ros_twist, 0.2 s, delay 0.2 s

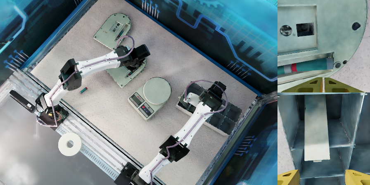R 473 -348 125, 8 -17 -98, 99 12 6, 39. L 478 73 78, 33 -5 -94, 93 -16 34, 0. Camera 138 -195 1281, 17 13 -98, 62 -79 0

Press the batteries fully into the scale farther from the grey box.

right_twist: {linear: {x: 0.003, y: -0.004, z: -0.006}, angular: {x: -0.02, y: -0.02, z: -0.01}}
right_gripper: {position: 0.040}
left_twist: {linear: {x: 0.028, y: -0.016, z: -0.035}, angular: {x: -0.04, y: -0.09, z: -0.03}}
left_gripper: {position: 0.000}
